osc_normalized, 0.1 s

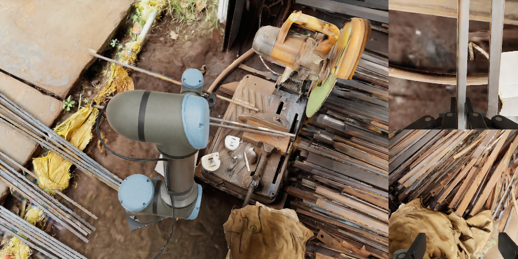R 375 -276 598, 47 0 -88, 2 -100 1, 88. L 295 522 153, 0 0 -100, -58 -82 0, 11. Camera 112 -20 1420, 12 35 -93, 94 -34 0

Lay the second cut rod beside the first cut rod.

[0.000, 0.000, 0.000, 0.000, 0.000, 0.000, -1.00, 0.000, 0.001, 0.009, 0.000, 0.000, 0.000, 1.00]
